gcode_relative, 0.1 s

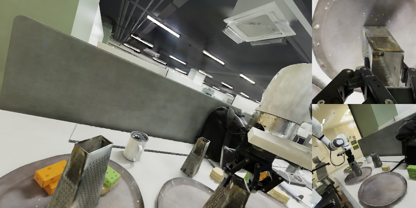R 465 113 159, 0 0 -100, 73 68 0, 46. Camera 312 513 346, 88 -45 -16, -37 -86 36

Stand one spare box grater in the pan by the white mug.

G91 G1 X0.0 Y0.0 Z0.0 A-0.1 B0.0 C0.1 S81.4
